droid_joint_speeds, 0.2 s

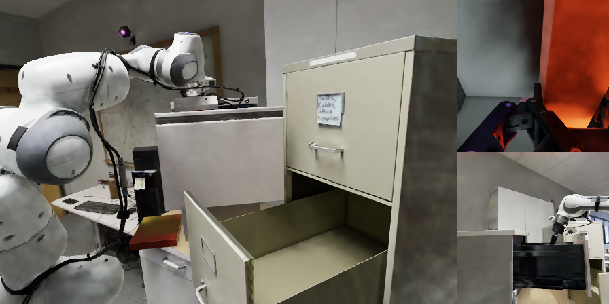R joints 37 -22 -31 -99 2 101 -34, 515 27 555, 32 26 -91, -63 78 0, 48. Camera -173 -577 675, 81 55 -21, 55 -83 -6

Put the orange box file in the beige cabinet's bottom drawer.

[0.15, 0.27, -0.23, 0.50, 0.12, -0.28, -0.43, 0.91]
